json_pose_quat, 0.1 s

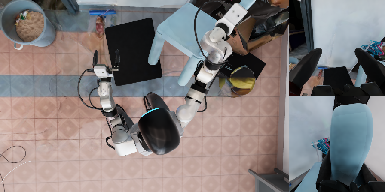R 292 -437 1135, 33 -91 -23, -91 -38 19, 29. L 379 52 930, 89 -45 -3, -43 -88 21, 82. Camera 214 33 1801, -8 -6 -99, -41 -91 9
{"right": {"position": [0.292, -0.437, 1.135], "rotation": [0.405, 0.684, -0.383, 0.471], "gripper": 0.029}, "left": {"position": [0.379, 0.052, 0.930], "rotation": [0.231, 0.711, -0.091, 0.658], "gripper": 0.082}}

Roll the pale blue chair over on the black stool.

{"right": {"position": [0.328, -0.392, 1.149], "rotation": [0.395, 0.713, -0.322, 0.481], "gripper": 0.018}, "left": {"position": [0.370, 0.032, 0.956], "rotation": [0.266, 0.690, -0.106, 0.665]}}
